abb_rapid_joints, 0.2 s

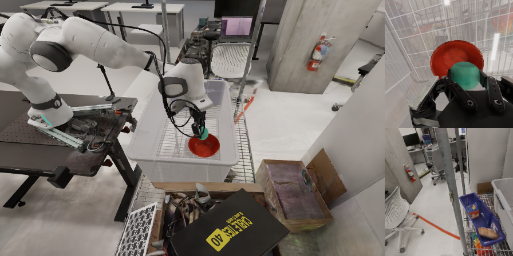R joints -12 59 18 -66 -27 131 19, 806 -32 122, 16 -9 -98, 14 99 -7, 60. Camera 844 -593 720, -10 70 -71, 99 14 0
MoveAbsJ [-12.4,59.5,17.7,-65.5,-27.1,131.0,19.5], vmax, fine, tool0;
g_MoveTo 59.6;

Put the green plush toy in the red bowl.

MoveAbsJ [-12.4,65.8,16.9,-59.0,-28.0,133.2,16.2], vmax, fine, tool0;
g_MoveTo 19.4;
